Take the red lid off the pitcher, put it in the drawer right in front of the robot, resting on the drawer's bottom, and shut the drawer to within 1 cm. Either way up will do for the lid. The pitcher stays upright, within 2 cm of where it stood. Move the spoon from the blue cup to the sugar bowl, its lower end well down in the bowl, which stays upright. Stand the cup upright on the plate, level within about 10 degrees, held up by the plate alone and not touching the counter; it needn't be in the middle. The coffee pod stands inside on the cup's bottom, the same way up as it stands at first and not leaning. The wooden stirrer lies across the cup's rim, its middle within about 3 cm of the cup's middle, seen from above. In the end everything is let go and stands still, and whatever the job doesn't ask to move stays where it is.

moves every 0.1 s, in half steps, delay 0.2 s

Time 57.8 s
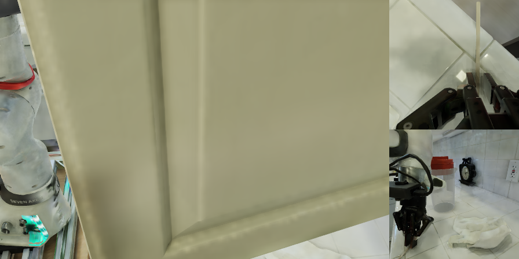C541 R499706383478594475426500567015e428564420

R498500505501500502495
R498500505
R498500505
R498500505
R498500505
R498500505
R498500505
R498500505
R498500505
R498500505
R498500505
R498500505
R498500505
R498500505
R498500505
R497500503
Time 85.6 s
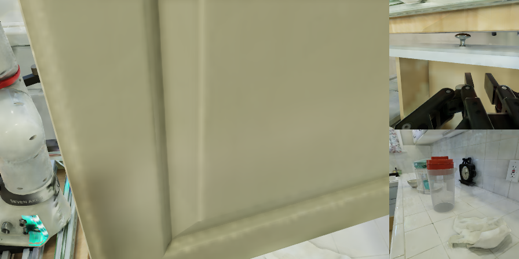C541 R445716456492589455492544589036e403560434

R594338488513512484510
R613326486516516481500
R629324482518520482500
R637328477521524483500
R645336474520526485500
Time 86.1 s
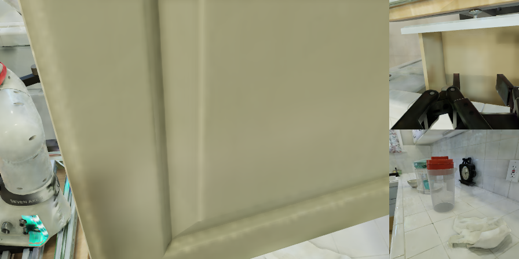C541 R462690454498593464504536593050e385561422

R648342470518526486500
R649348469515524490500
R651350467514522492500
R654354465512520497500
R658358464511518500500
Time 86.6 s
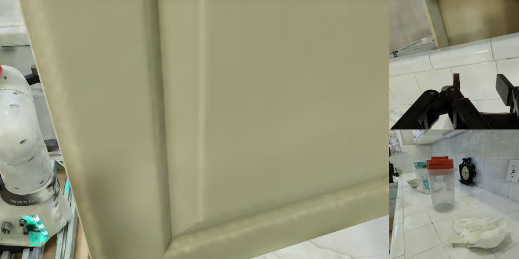C541 R484665449504597476519523595050e379562419

R665368461510518503500
R673378458510518504500
R682400450513520505500
R688418441516522507500
R675448437518522508500
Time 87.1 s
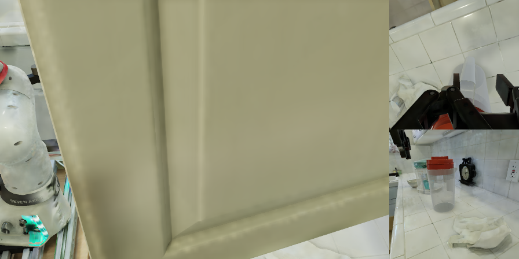C541 R513638442507599488530510595050e392560421

R662470436516522508500
R630490447512518508500
R602498459507514508500
R567500473503510507500
R542498481499508507500
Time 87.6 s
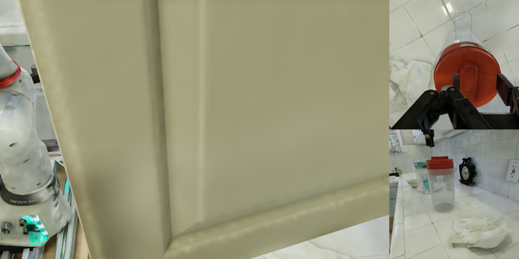C541 R534634434506600499538498592050e408559424

R527496482496506506500
R521496483496504506500
R517498482496504506500
R517500482496504506500
R519500484497504503500
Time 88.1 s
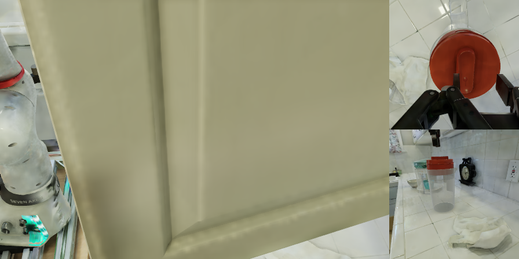C541 R537633434504600500539498592050e414560425

R517500489
R512498493
R506496498
R500496500
R496496500
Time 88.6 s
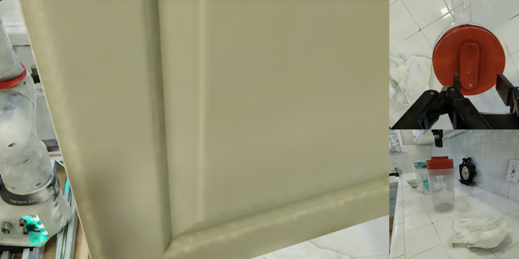C541 R540634432503600499541499591050e417560426

R494498500
R493500499
R495500498
R495500498
R495500498
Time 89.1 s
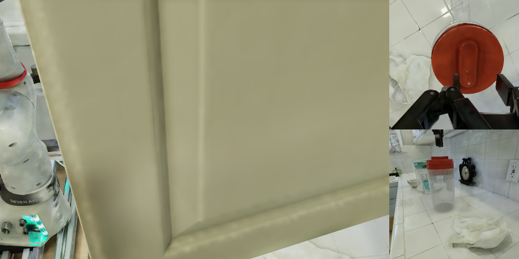C541 R540634432503600499541500591050e417561426

R495500498
R493500499
R494500500
R494500500
R494502500
R496502500
hold
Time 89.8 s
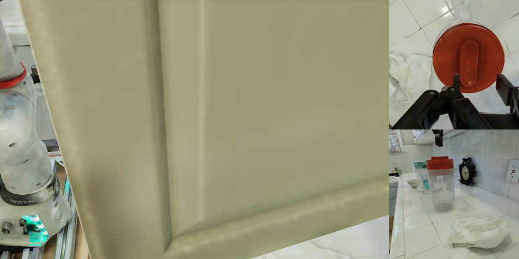C541 R539633432503600499540500591050e417560426

hold
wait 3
R502518499501500502500
R499536498502498506500
R500550496502496506500
R505558496502496506500
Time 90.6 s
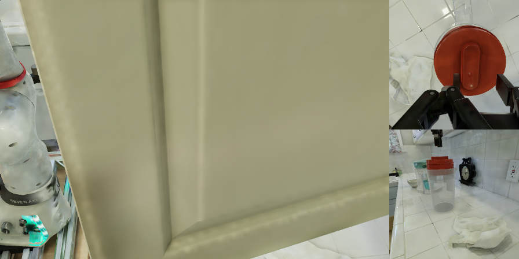C541 R538635432502600499541500591050e417560425

R513552499
R515544500
R518534501
R518528501504496498500
R518520501503496497500
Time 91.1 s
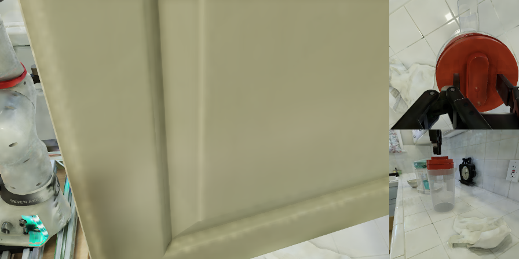C541 R536643431499600498541502591050e418561426

R518514501503496497500
R516510502504496498500
R515508500
R515506500
R515506500
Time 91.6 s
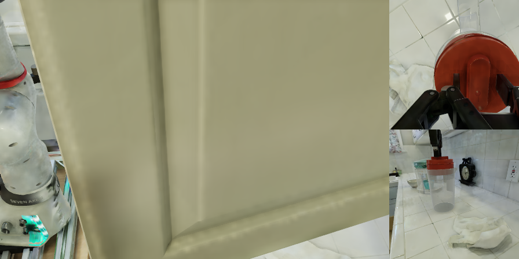C541 R537644431499600498541502591050e418561426

R512506502
R510502503
R508500503
R505496502
R504494500
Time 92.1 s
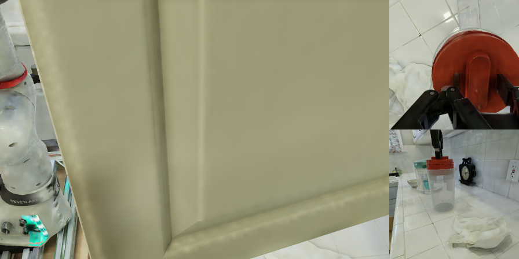C541 R538646431500600500539500592050e419561426

R504494498
hold
hold
hold
R496502502
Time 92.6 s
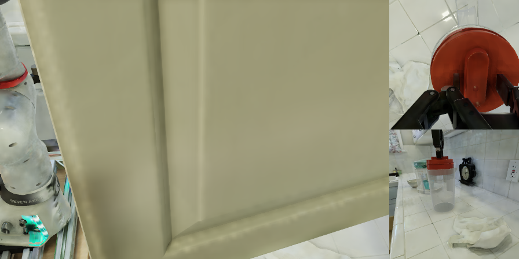C541 R539645431500600500540500592050e419561426

R496500502
R496500502
R496498502
R496498502
R496498502
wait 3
R497500499500500500460
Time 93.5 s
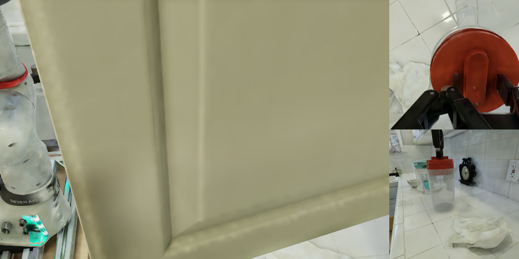C541 R539645431499600500539500592050e420561426

R498500501499500498460
R498500501499500498460
R498500501499500498464
R499500498499500498473
R499500498499500498474
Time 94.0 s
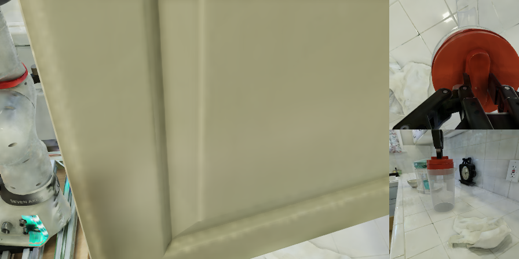C541 R539645431499600500539500592026e420561426

R499500498499500498474
R499500498499500498474
hold
hold
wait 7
R497494499
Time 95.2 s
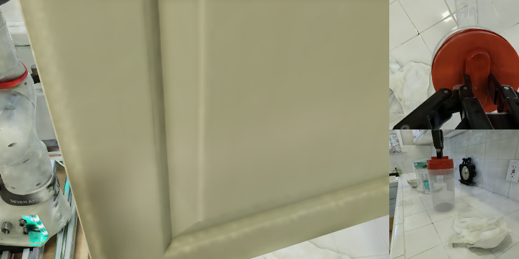C541 R539645431500600500539500592026e419561426

R498486501
R500478500
R498472501
R499464498
R499460498
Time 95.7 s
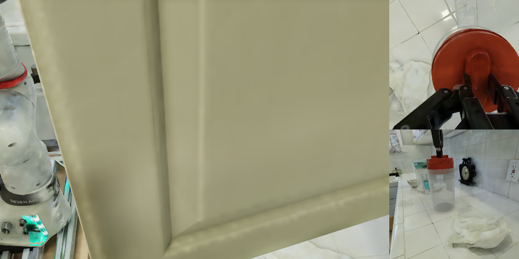C541 R539643431502600500539499592026e418561426

R497456499
R497452499499502507490
R500456500499502507490
R500460500499502507490
R502472499499502507490
